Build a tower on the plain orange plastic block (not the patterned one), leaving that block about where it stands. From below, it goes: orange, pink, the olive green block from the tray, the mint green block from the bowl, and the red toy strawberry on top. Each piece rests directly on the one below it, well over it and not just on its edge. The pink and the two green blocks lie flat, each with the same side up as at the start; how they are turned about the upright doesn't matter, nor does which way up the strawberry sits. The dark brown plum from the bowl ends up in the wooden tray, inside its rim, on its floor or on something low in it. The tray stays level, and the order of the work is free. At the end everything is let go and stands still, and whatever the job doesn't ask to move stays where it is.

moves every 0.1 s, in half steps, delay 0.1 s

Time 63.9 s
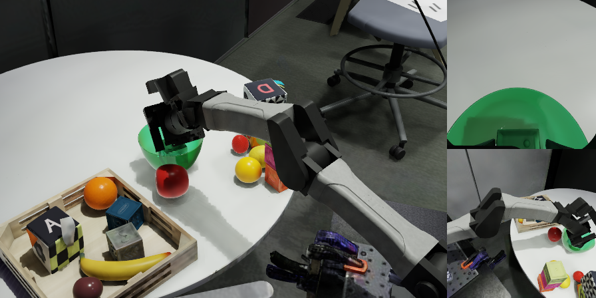C538 R474690505466563569589499545053

R496502498502500501477
R499502497500500500486
R499502497500500500486
R500502496498500499486
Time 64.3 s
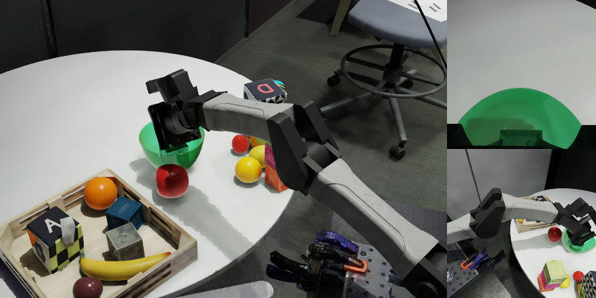C538 R473690506465562570589499546044

R500502496
R501502494
R501502494
R501502494
R501502494
R503502495
R503502495
R502502496
R502502496
R502502496
R502502496
R502502496
R504502497
R504502497
R502502496
R502502496
R504502497
R504502497
R502502496
R502502496
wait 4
R501494498
R500488500502500501490
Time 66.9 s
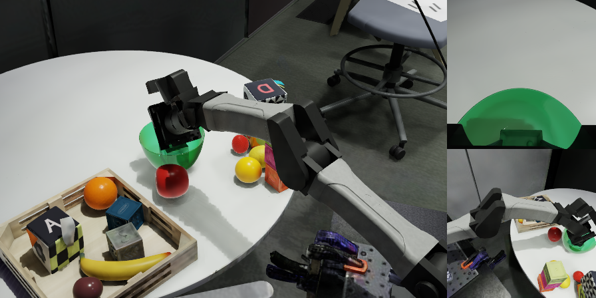C538 R474690505465563570589499546044

R499488502
R496488503
R498488504
R497488505
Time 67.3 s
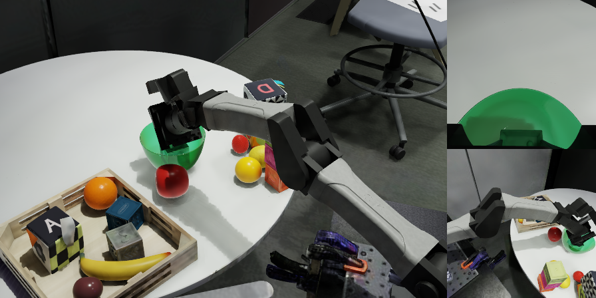C538 R474690505466563569589498546044

R495468509506500506490
R492446511509500509490
R486418504511500510490
R479388500512500511490
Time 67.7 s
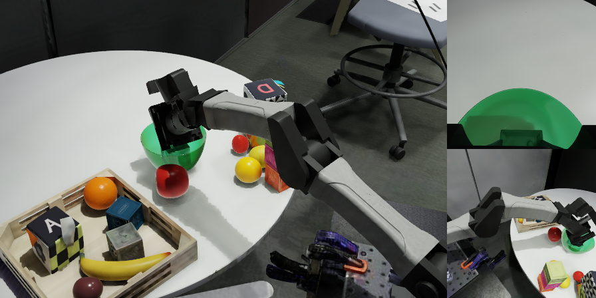C538 R475690504467565568589498546044

R480350499515500515490
R478354511520500517490
R469360520525500522490
R469346515525500522490
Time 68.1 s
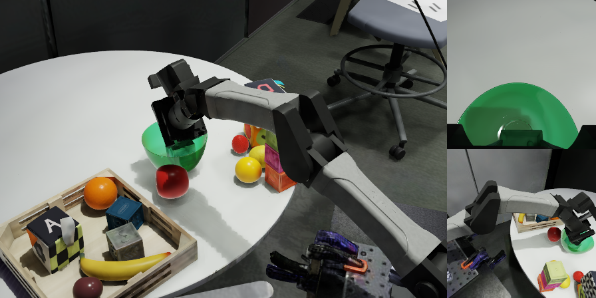C538 R478682501468568566589497545044

R489334503522498518490
R490356502518498517490
R502332501520496517490
R491354513523496521490
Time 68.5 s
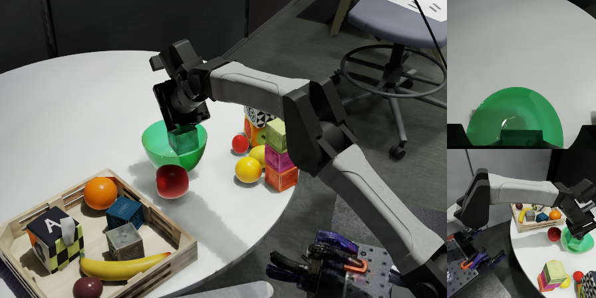C538 R480670498468568566589497545044

R517352502520494517490
R535346494518492517490
R562342485518490514490
R545356508523492517490
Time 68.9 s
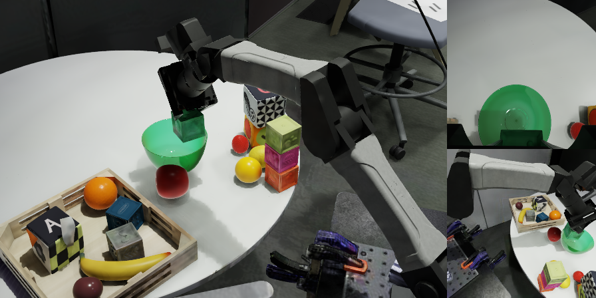C538 R486658491467570563588499548044

R556354514525492518490
R567362510526492516490
R586372496523490512490
R595364491523488512490
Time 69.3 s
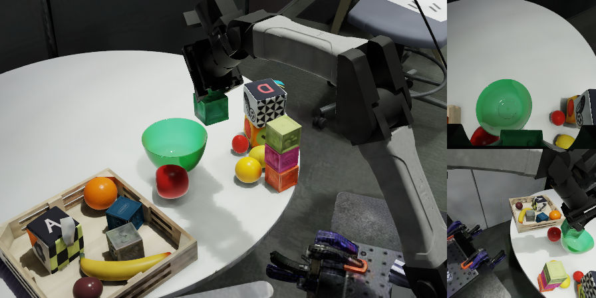C538 R500645487466571562588500548044

R598354495525488513490
R584366499525486513490
R574388501524486510490
R564412498520486509490
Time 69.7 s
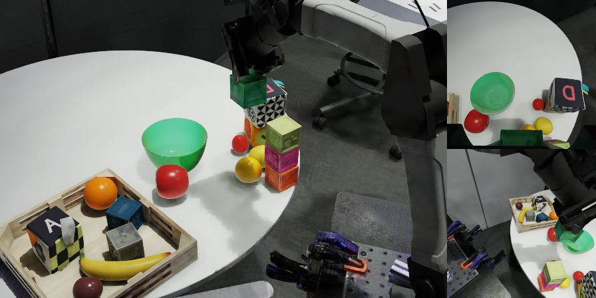C538 R518630483463568563587502550044

R541436504520486506490
R541464513520488506490
R547484523521488507490
R556494527523488508490
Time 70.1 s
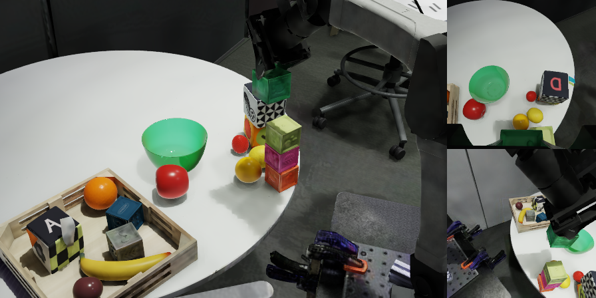C538 R528631478462572558585503553044

R537496549529490509490
R511486565536488512490
R488478570543488513490
R481472571543488513490
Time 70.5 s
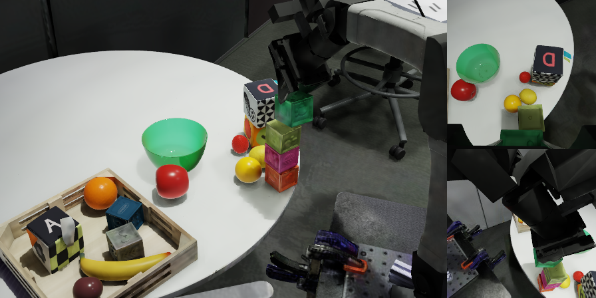C538 R536642477462576553584505554044

R484468573543490513490
R486454574543494513490
R487454572541494513490
R486456569539494512490
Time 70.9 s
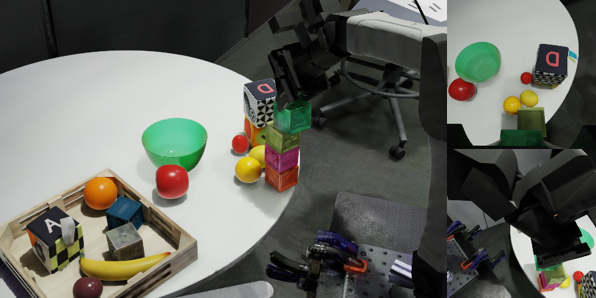C538 R536645478460574554583505555044

R487462568537496511490
R488466566536496510490
R488468566534496509490
R488470566534496509490
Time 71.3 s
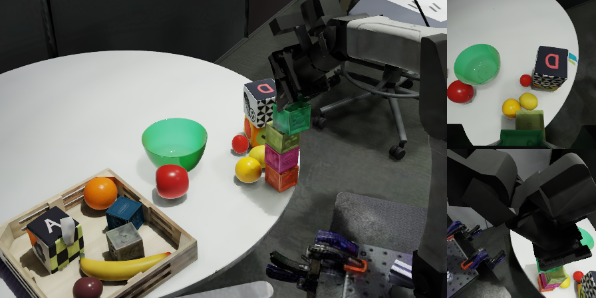C538 R536647479459573555583505556044

R488470566535496507490
R488472561532496508490
R489468560530496507490
R488464561530496507490
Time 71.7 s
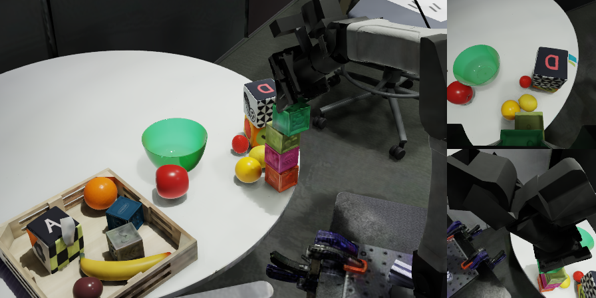C538 R536647480458572555583505556044

R488464561530498507490
R488464561530498507490
R488466557530498507490
R486468552526498507490
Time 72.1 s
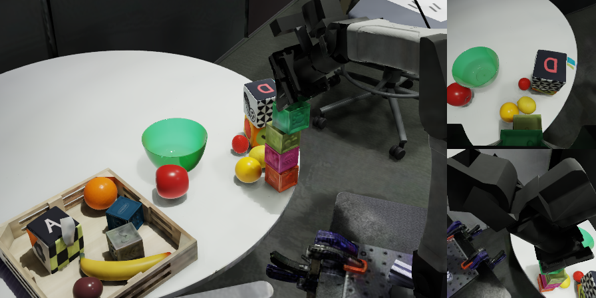C538 R536647482458570557582503557044

R487468543523498508490
R488472532518500505490
R490476524515500506490
R493480517512500504490
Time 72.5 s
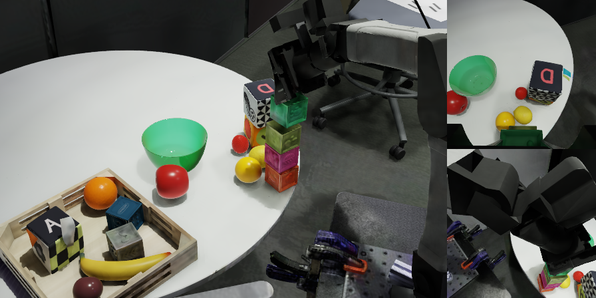C538 R535645486456565562582501558044

R494486511507500504490
R498492504
hold
hold
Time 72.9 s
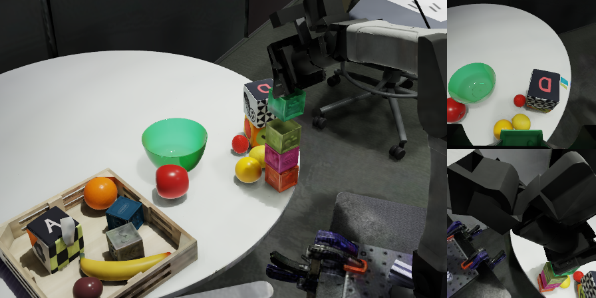C538 R535643488455562564582500558044

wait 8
R501508498
R501518498
R501526498
R501532498
R501534498
R500526500
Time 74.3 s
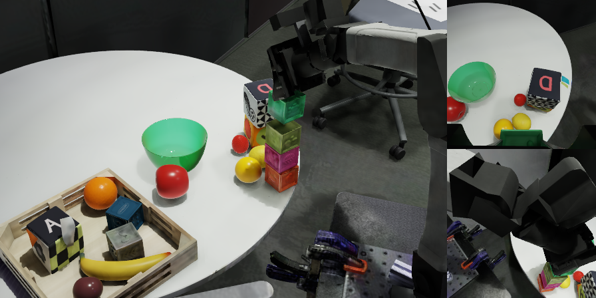C538 R535646487455563563582500558044

R499526502
R499528502
R500534500
R498530499
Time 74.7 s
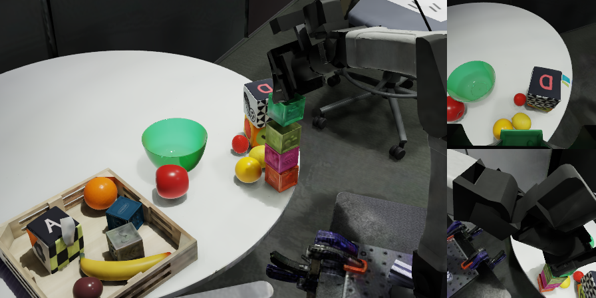C538 R535647487455562564582500558044

R500524500
R499520502
R500520500
R500522500498500499531
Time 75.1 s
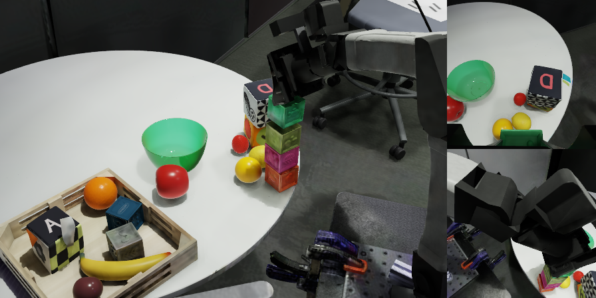C538 R535647488455562564582500558044

R501522498496500498531
R499520497496500498524
R499518497
R499514497
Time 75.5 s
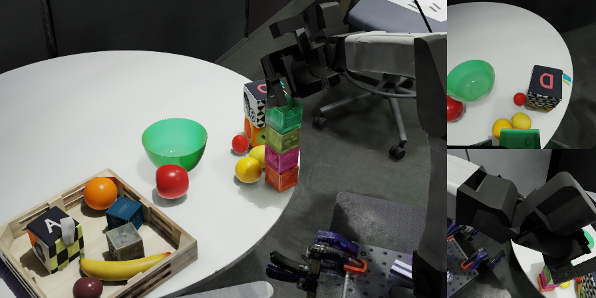C538 R535649488455562564582500558074

R501510498
hold
hold
hold
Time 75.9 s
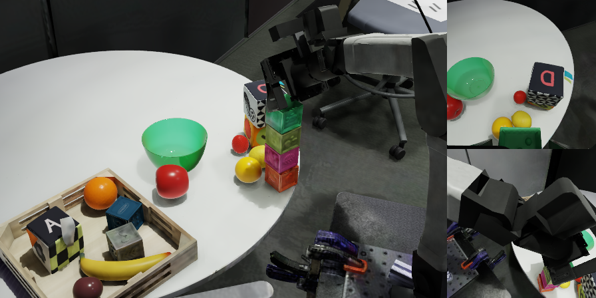C538 R535650487455563563582500558074

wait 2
R496480500
R490462502
R478432507
R468404513
R450432514505510496500
R430478504505516491500
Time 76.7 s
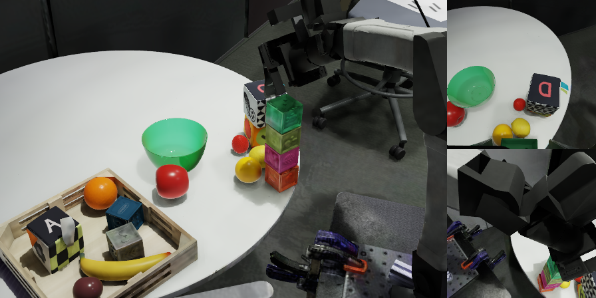C538 R531638492454558567581498558074

R419528496500522487500
R442540499498522487500
R451526515505528487477
R451502528515534488477
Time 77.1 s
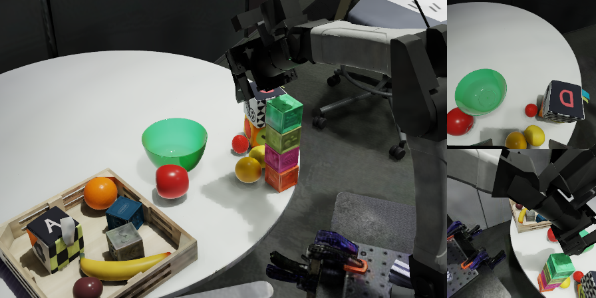C538 R517647488461565565583494556061

R440494536523536487490
R447488528520530492510
R449508523520528492500
R459520526521532491500
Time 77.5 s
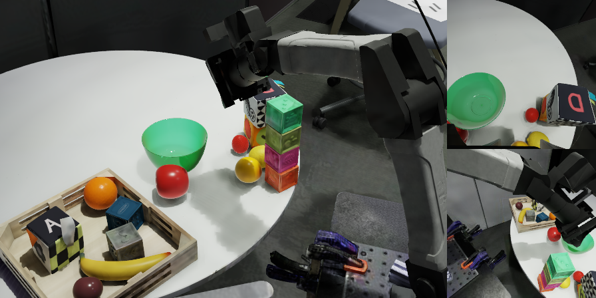C538 R508652490473563572587484546051

R455530533522536489500
R468516531520530492500
R477520522520528492500
R491514518519526494500
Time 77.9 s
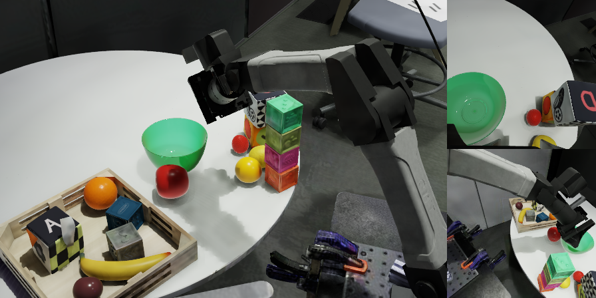C538 R504662492487562577590475536051

R495514522521526495500
R494518520518524496500
R492514516516520495500
R489498512514514499500
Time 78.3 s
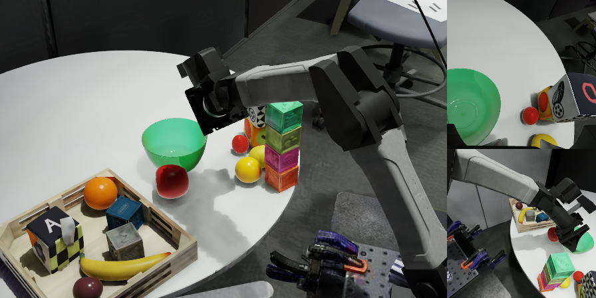C538 R505670494498559581591468526051

R491490513514512503500
R490482515513510505500
R491486513513510505500
R493496510510508503500
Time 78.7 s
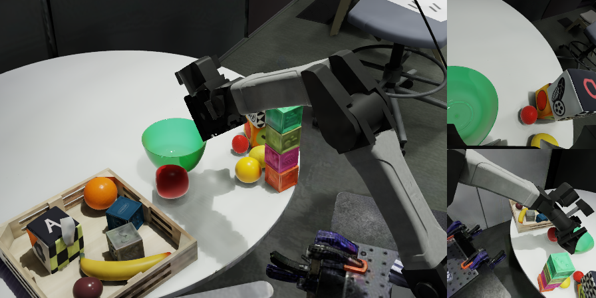C538 R505671495501556583591466522051

R494502508508508502500
R495508504508508502500
R496508503506506501500
R496504503506506501500
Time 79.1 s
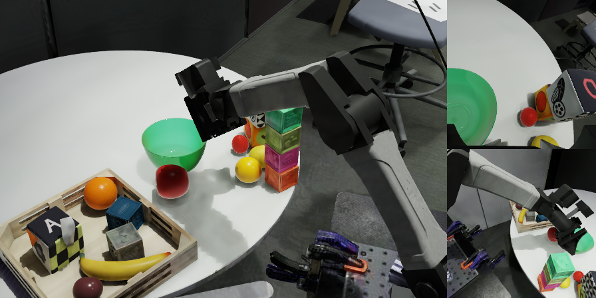C538 R505672496502555584592466520051

R497502501504506500500
R498502499504506500500
R498502499504504500500
hold
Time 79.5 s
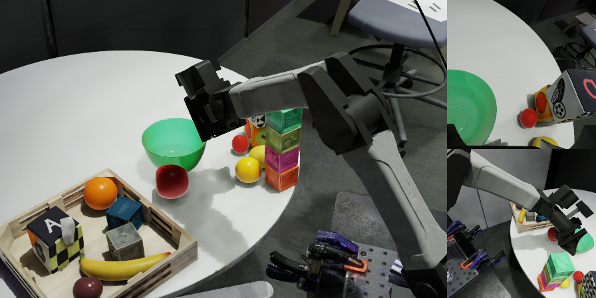C538 R505672496502554584592466520051

R497502496
R497500496
R497502496
R497502496
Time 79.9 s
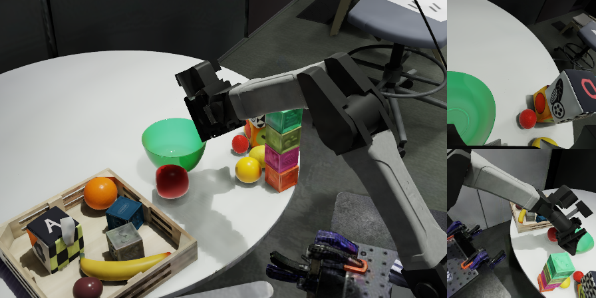C538 R505672496503553585592466518051

hold
hold
hold
hold
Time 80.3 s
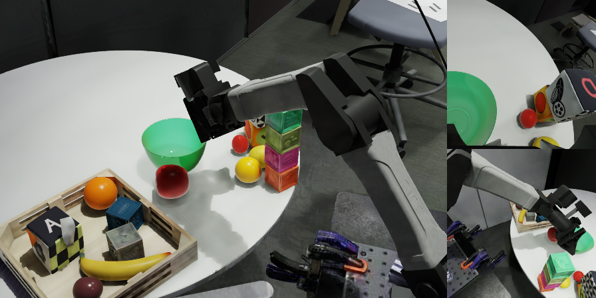C538 R504672496503552585592466517051

hold
R508512515
R514518525
R518524534
R515516531
R515506535
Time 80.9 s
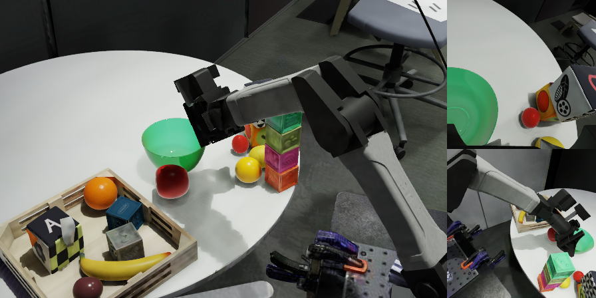C538 R505678497505553585592465517051

R513496536
R505492534502494501500
R500492534502494501500
R500492534501492503500
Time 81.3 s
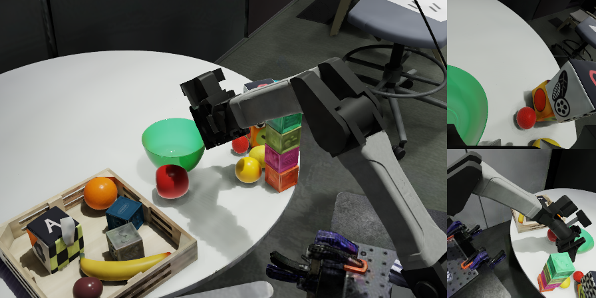C538 R508680499506554584592464516051

R499488536503492504500
R501484537504492505500
R497480535504494505500
R494478528504494505500
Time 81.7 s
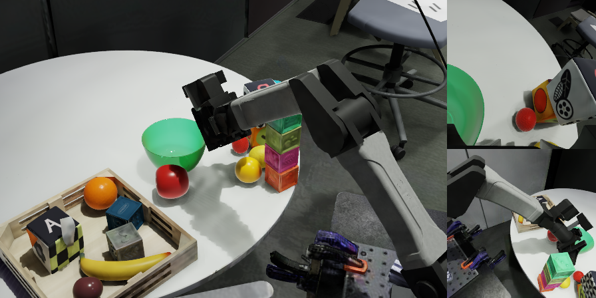C538 R509682501506554584592464516051

R492478523503494504500
R492476523503492504500
R492476523503492504500
R492474523503492504500
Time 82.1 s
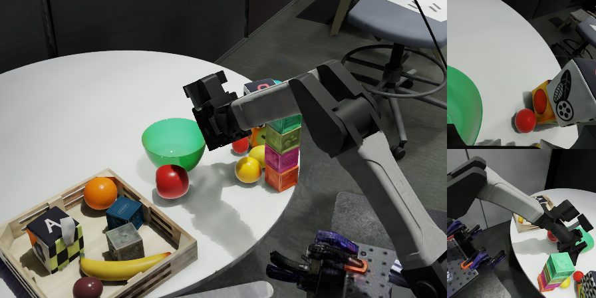C538 R509682502505554584592465517051

R494478520503494504500
R498486512
R500494504
hold
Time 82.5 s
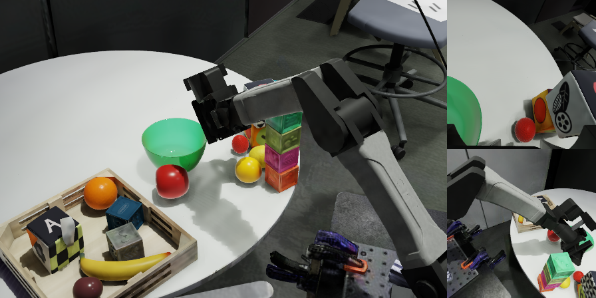C538 R508680505502553585592466518051

hold
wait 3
R505508512
R511518526
R514526533
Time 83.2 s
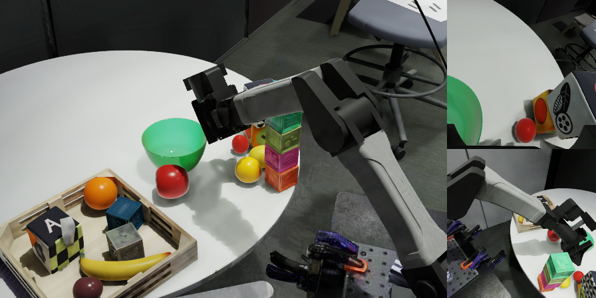C538 R508679506502552585592466519051

R520536535
R519540528499498497500
R513538523
R508534520
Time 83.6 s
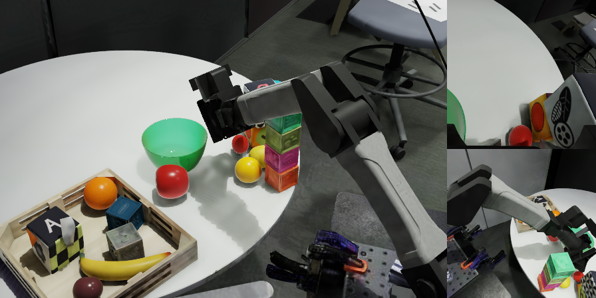C538 R511684510503553585592465519051

R504530518
R504532518
R507532517
R505524512
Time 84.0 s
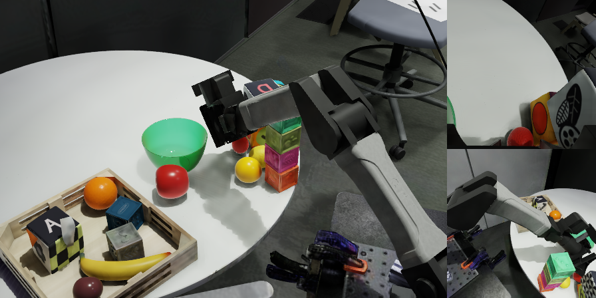C538 R512689512502553585592465520051

R506524510
R505522507
R503526506
R505526503
